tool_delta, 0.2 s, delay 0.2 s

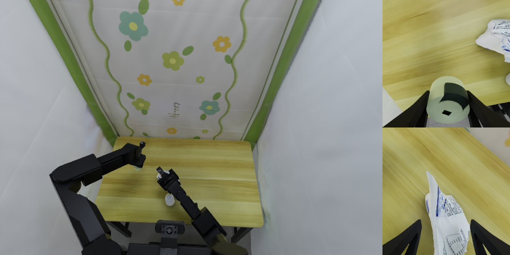R -147 1113 508, -36 67 65, 74 -22 64, 62. L -304 1047 544, 0 100 0, 95 0 -33, 45. Camera 1219, 1 78 62, 100 -1 0

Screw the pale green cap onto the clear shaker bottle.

R496503501499500499505 L502497495500501499455
